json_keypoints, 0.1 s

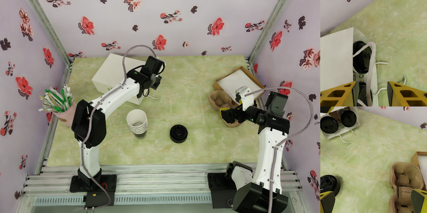R 260 -286 247, 70 48 -53, 56 -83 -2, 83. L 460 41 193, 70 -9 -71, -43 -85 -32, 32. Camera -168 8 965, 51 0 -86, -2 -100 0
{"right": {"points": [176.4, -344.2, 309.6, 231.4, -243.3, 247.4, 289.2, -328.7, 245.7]}, "left": {"points": [375.9, 52.1, 277.6, 448.9, 19.1, 184.6, 471.2, 63.2, 201.1]}}

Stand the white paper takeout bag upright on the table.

{"right": {"points": [176.4, -344.3, 309.5, 231.4, -243.4, 247.5, 289.2, -328.6, 245.7]}, "left": {"points": [376.3, 51.6, 277.4, 449.6, 18.7, 184.6, 472.0, 62.8, 201.3]}}
